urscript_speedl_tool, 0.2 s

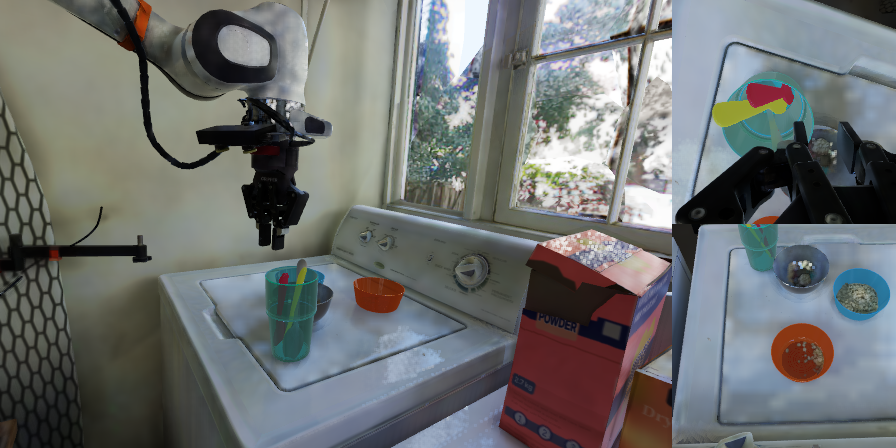R -99 129 552, -1 100 -1, -78 0 62, 25. Camera 326, 1 17 99, 100 -6 0

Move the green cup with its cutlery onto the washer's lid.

speedl(in_tool([-0.011, -0.006, 0.003, 0.00, 0.00, 0.00]), a=5)
rq_move(180)
